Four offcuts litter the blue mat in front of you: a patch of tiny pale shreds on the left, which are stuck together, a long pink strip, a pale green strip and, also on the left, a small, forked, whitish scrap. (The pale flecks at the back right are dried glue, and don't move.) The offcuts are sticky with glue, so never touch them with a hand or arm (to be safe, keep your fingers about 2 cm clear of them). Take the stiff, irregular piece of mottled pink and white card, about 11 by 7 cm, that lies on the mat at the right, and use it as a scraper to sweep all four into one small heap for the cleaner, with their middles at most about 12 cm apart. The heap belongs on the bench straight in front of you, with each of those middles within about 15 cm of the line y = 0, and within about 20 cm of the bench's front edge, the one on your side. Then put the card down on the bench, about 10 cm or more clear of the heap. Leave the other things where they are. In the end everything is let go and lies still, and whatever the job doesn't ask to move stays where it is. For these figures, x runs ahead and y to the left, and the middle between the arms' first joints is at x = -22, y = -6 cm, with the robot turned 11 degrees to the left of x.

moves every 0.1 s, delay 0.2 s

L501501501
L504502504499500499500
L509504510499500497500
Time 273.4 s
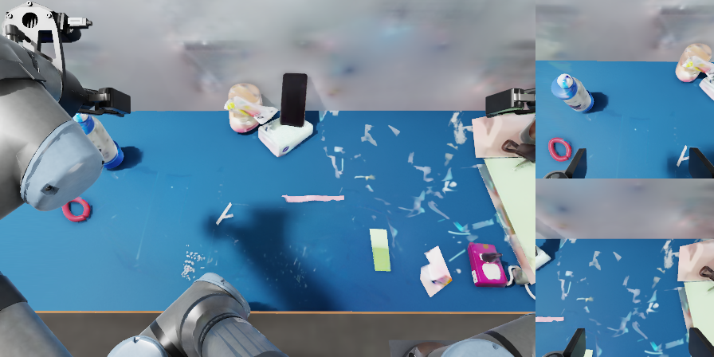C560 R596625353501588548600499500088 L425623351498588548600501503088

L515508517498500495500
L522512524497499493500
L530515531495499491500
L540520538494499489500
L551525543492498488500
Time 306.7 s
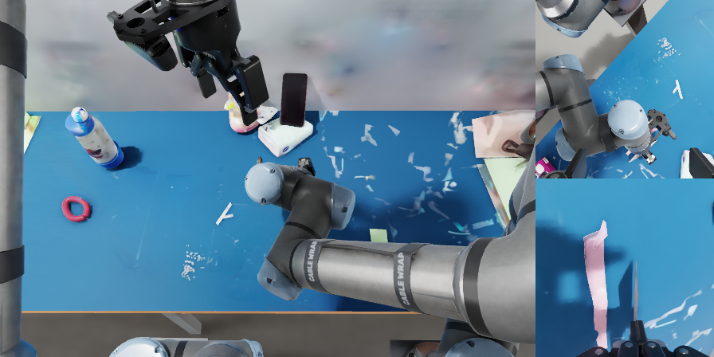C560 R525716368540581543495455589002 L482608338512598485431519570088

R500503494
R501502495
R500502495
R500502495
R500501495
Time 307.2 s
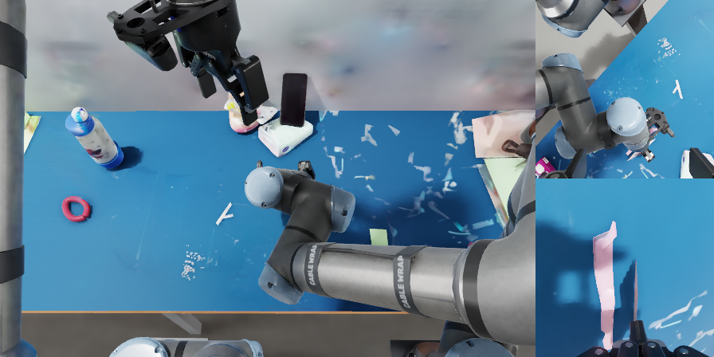C560 R525717366541581543495455589002 L482608338512598484431519570088

R500501496
R500501496
R500501496
R500502495
R500502495
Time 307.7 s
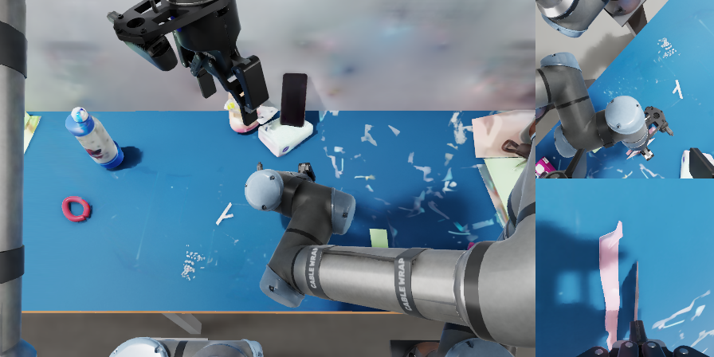C560 R525717365540581543495455589002 L482608338512598484431519570088

R500502495
R501501496
R501501497
R501501498
R501501498
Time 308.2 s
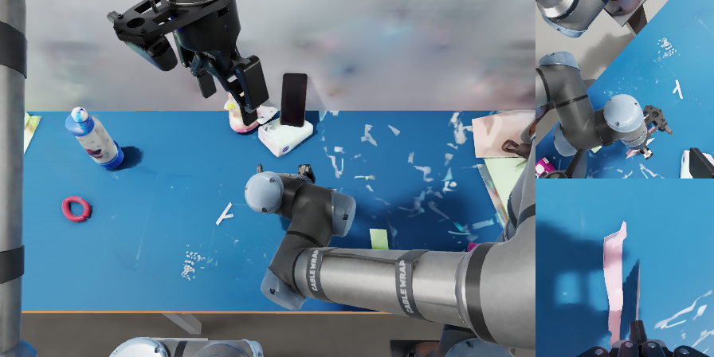C560 R525718364540581543495455589002 L482608338512598484431519570088

R501501498
R501501498
R501501498
R501501498
R500501498
R500501498
R500501498
R500501498
R501501498
R501501492500502500499
R501501486500504500499
R501501480500507500499
R501501479500507500499
R500501477499512500499
R499500476499516500499
R498500477499517500499
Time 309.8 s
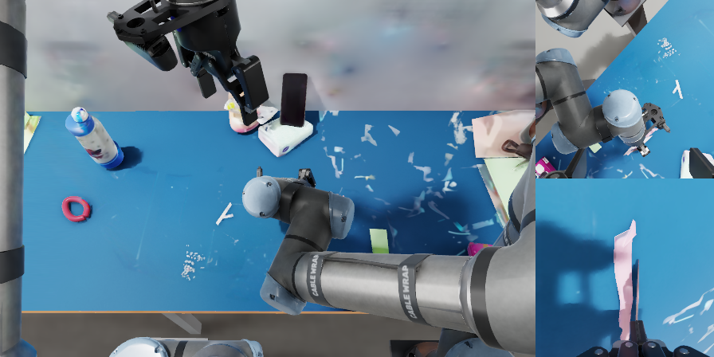C560 R525718361542580542499454589002 L482608338512598484431519570088

R497500476500520500499
R496501476500521500499
R495501478500520500499
R494501478500522500499
R492501477500522500499
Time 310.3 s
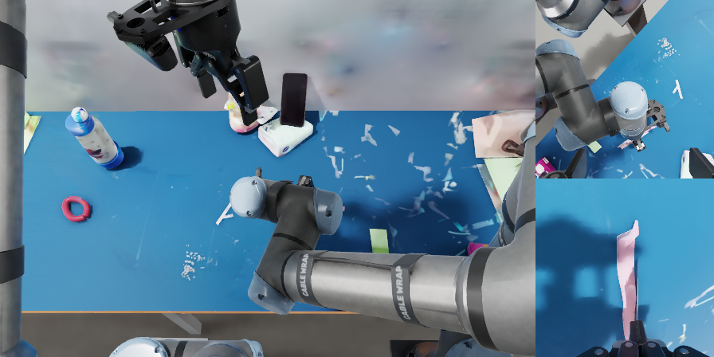C560 R524718354549581533516454588002 L482608338512598484431519570088

R492501479500521500499
R490500478499522500499
R489501478499523500499
R489501480499521500499
R488501480499522500499
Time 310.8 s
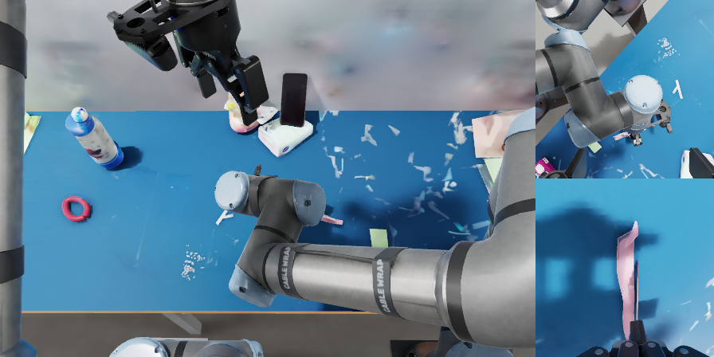C560 R522718348555581521537454581002 L482608338512598484431519570088

R487501480500523500499
R487501482500521500499
R486501482500522500499
R484501482500522500499
R485500484499521500499
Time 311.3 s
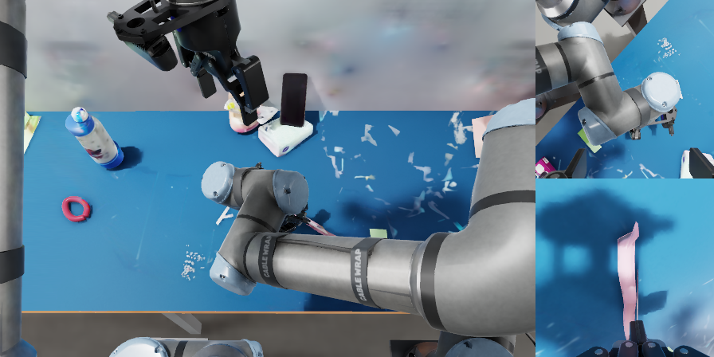C560 R518718342559581507554454571002 L482608338512598484431519570088

R483500484499522500499
R482500484499523500499
R483501486500521500499
R481501487500522500499
R480501487500523500499
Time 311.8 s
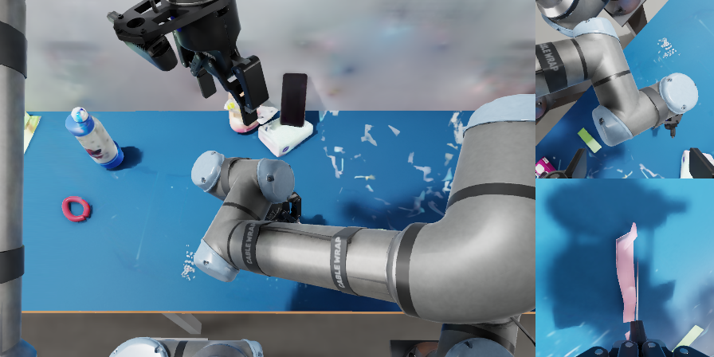C560 R513718338559581494569454557002 L482608338512598484431519570088

R481501489500521500499
R479501489500522500499
R478501490500522500499
R479501491500521500499
R478501492499522500499
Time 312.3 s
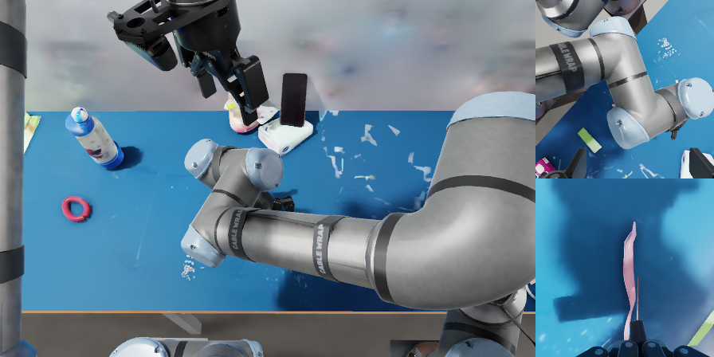C560 R508718335556581482579454541002 L482608338512598484431519570088

R477500493499522500499
R478500494499521500498
R477500495500516500498
R478501496500512500499
R478501496500508500499
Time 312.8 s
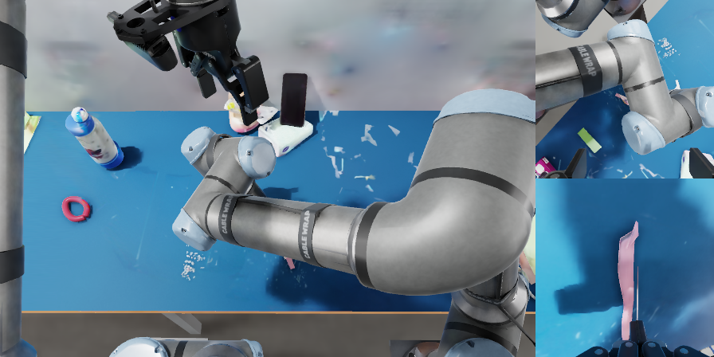C560 R501718333551580470586454523002 L482608338512598484431519570088

R479501496500506501499
R480501496500504501499
R481501496500503501499
R485501497
R487501497
